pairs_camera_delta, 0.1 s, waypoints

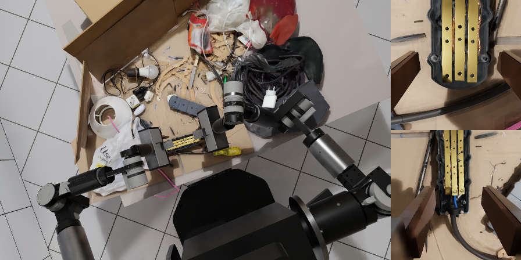R 19 19 1299, -31 16 94, -28 -96 8, 36. L -101 61 1369, 33 -2 94, 29 95 -8, 62. Camera 1419, 0 -7 -100

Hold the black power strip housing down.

R: position x=+19 y=-1 z=+35 rotation rx=+1.4 ry=+4.9 rz=-0.4 grip=-1 | L: position x=+2 y=+1 z=+16 rotation rx=+0.4 ry=-0.4 rz=+0.7 grip=-4
